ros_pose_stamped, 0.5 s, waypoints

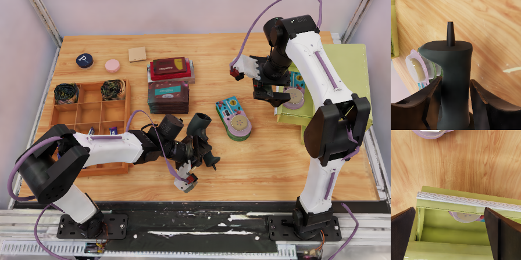R 356 -221 185, 4 20 -98, 100 4 5, 87. L 219 -21 58, -1 -76 -65, -22 63 -74, 35. Camera -187 -27 936, 48 3 -88, 1 -100 -3
right_pose: {position: {x: 0.3561, y: -0.2213, z: 0.1849}, orientation: {x: -0.687, y: -0.719, z: -0.086, w: 0.056}}
right_gripper: {position: 0.0874}
left_pose: {position: {x: 0.2193, y: -0.0213, z: 0.0576}, orientation: {x: 0.099, y: -0.902, z: 0.417, w: 0.053}}
left_gripper: {position: 0.0351}

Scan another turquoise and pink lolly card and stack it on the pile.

right_pose: {position: {x: 0.3957, y: -0.3020, z: 0.1851}, orientation: {x: -0.770, y: -0.631, z: -0.092, w: 0.030}}
right_gripper: {position: 0.0880}
left_pose: {position: {x: 0.2193, y: -0.0213, z: 0.0581}, orientation: {x: 0.099, y: -0.902, z: 0.417, w: 0.053}}
left_gripper: {position: 0.0000}
